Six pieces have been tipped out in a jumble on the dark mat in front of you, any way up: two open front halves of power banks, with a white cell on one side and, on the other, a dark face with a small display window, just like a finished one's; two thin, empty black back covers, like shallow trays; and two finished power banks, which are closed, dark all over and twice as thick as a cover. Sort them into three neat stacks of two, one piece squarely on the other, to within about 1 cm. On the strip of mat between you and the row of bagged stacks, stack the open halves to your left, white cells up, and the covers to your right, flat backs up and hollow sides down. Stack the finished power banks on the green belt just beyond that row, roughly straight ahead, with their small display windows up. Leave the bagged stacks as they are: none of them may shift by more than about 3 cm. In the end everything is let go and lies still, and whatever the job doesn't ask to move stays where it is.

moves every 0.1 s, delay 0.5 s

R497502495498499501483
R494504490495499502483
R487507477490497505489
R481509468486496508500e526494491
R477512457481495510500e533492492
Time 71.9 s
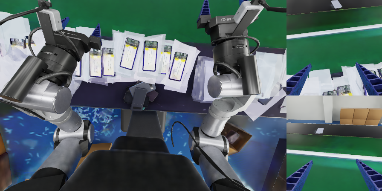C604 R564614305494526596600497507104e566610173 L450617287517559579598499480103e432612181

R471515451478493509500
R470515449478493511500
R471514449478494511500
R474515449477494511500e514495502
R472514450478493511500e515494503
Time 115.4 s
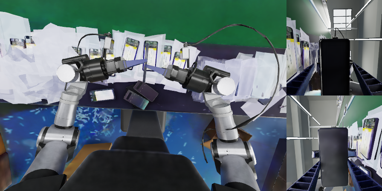C604 R501625250406502535503600501063e586603168 L504626255597501525501400501089e419608179

R507500497 L492500498
R515503491502498497490 L480501496
R520505486504495495490 L471500494
R525510480508491489490 L458501494500499502500
R527516476511488484490 L451501494
R528518473513485481490 L444501497
R526519472514483480490 L442502499
R525519472515482479490 L447503500
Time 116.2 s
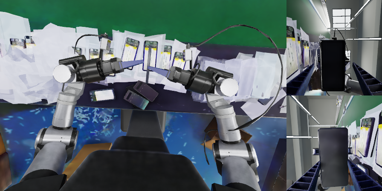C604 R505626248406504533505600503063e588602167 L499625254597500524500400501089e416607178

R525519471515482479490 L454503500
R524520470515482479490 L469502500
R524522470514482479490 L480501501
R523524470514482480490e512485492 L491500500
R522525471514482480490e510487490 L496500501
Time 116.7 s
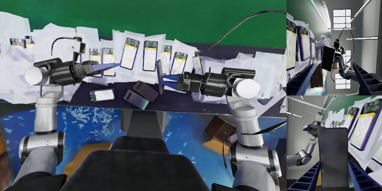C604 R519635235405529513531591528063e599594168 L474625251597501525501400500089e407603176

R522525472514483480490
R521524473514482480490
R521525471514482479490
R521525472514482480490
R520524471513482481490
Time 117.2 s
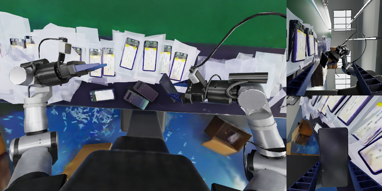C604 R533647221421562498547562563063e608584166 L462625251597501525501400501089e403600177

R520524472513483480490
R515523475511486484490
R510523476508488488490
R506521485505492492490
R501517490502496496490
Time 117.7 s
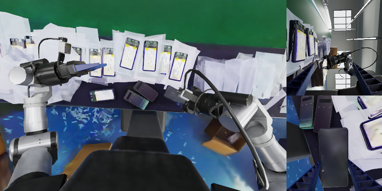C604 R546661209452588498540524589063e612578160 L462625251597501525501400501089e403600177

R501512496
R501508496
R501504498
R501502499
hold
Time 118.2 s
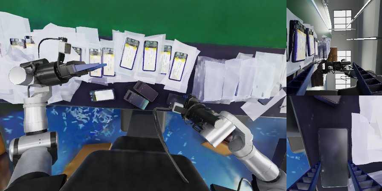C604 R553673200474596506523500597063e610578152 L462625251597502525501400501089e403600177

hold
R500502499500500501490 L501502497502502501484
R501504498501500501490 L503504495504505502484
R502504497 L506508489509510504490
R501503498 L509511485514513505500
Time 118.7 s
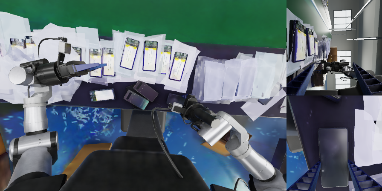C604 R553675199475597506523500597063e609580151 L462625251597502525501400501089e403600178

R500502500 L511515481517516507500
R500502500 L512516478519519508500
R500501500501500501523 L512516477520520509500
R500501500501500501523 L513517478521520509500
R501498500500500500516 L513516477521520508500
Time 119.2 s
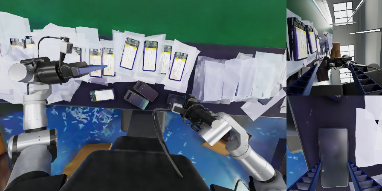C604 R553676199474596507523499597063e609579150 L464627248599503516505401490074e403600181

R501495502 L513515477521521508500e495493510
R501486503501501502500 L512516476521521509500e493493507
R503480504501501503500 L513517476521520509500
R508471507502502506500 L514516476521520508500
R511464509503504509500 L513516476521520508500
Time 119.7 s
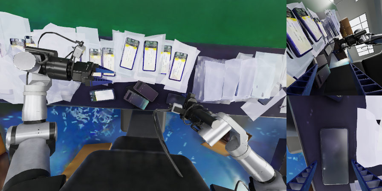C604 R553677199474596507523499597083e609578150 L469636237597519486510413452074e403599189

R515466510503504510500 L512516476521521508500
R515470509503504511500 L513516476521521508500
R514479507502503507500 L513515477522521508500
R512488504501502504500 L514515476522521508500
R504494502 L514515476521520507500
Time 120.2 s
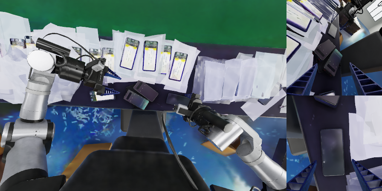C604 R555667200467594509526499597084e614569151 L475645225583543465499438421074e402597191

R503499501 L514514475521520507500
L513513477519519507500e499497507
L514510479516517505500e500497511
L508507486511512504500
L506503489506507502500
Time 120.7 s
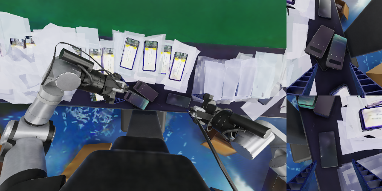C604 R561656203455588514530501595084e620548154 L481654214559571461474470408074e402597191

L504501495503503501500
L503500498e498497505
L502499499e497496505
hold
hold
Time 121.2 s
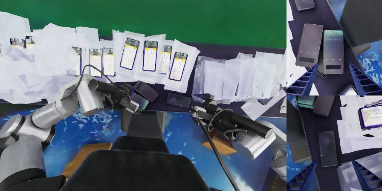C604 R561656203455588514531501595084e621547154 L485660205540586469452491413074e403597193

hold
hold
L504506498502500498500
L505513497503500497500
L505521494503501496500
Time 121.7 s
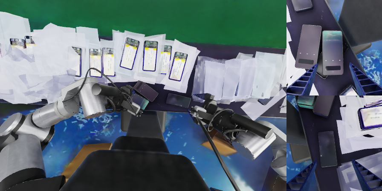C604 R561656204455588514531500595084e621547154 L485660204539587470451492413074e402596194

L505526495504500496500e494496498
L503524495e495493507
L498521498
L498515500
L499510500e499495512
L499506500500500500479e498494513
L497503502500501501479
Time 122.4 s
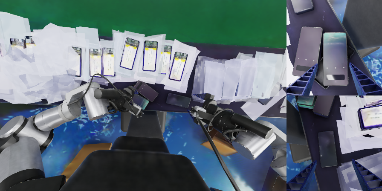C604 R561656204455588514531500595084e621547154 L489669203545586475451501413074e401596191

L498501500500500501487
L498501501500500501488
L499501501500500501488
L499501501500500500488
L499498501
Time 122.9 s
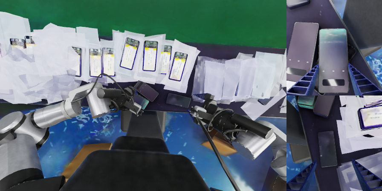C604 R561656204455588514531500595084e621547154 L489674203545586475450501413065e400594195

L499495501
L499486502
L501479503e494486517
L502473506e493483522
L502470507
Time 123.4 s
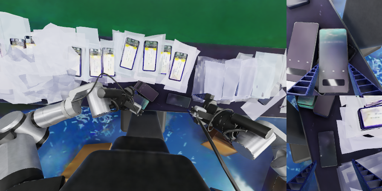C604 R561656204455588514531500595084e621547154 L489674203545586475450501413065e400594196

L503474505
L503481507
L501490504
L501495502
L501498500
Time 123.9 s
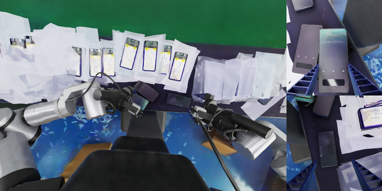C604 R561656204455588514531500595084e621547154 L488666204544586475451500413065e398589200

L501498500
L501498500
L501498500
hold
hold
